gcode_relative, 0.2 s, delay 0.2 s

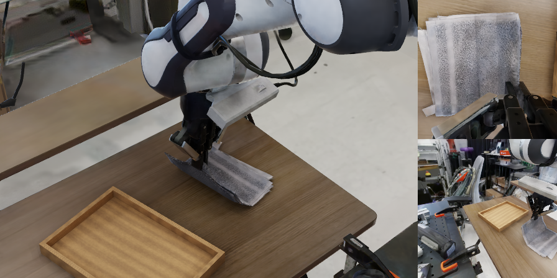R 665 -52 94, -3 7 -100, -22 97 7, 9. Camera -75 484 910, 61 -46 -64, -60 -80 0

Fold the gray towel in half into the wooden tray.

G91 G1 X0.3 Y0.1 Z-0.4 A0.0 B0.0 C0.0 S0.0
